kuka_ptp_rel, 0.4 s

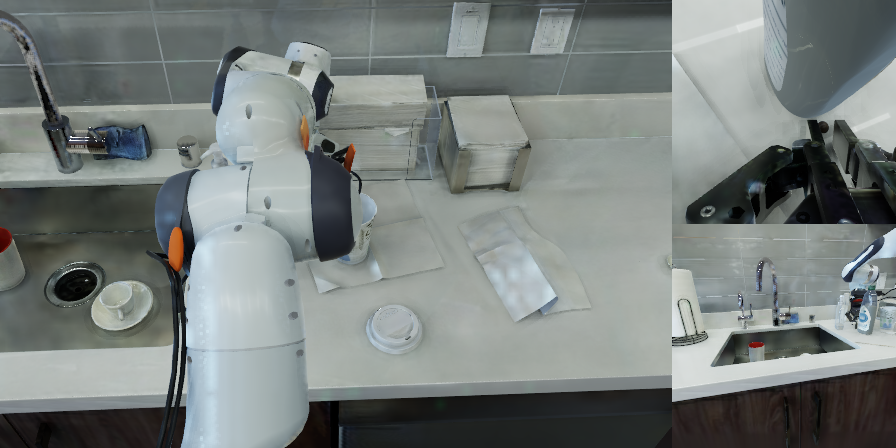R joints -15 48 -8 -69 17 84 12, 588 -155 16, -41 39 -82, 63 78 5, 16. Camera -201 -6 862, 66 -23 -72, -33 -94 0

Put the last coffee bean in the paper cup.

PTP_REL {A1 0.13, A2 -0.18, A3 -0.09, A4 -0.30, A5 0.00, A6 -0.07, A7 -0.06}
GRIP(16.8)
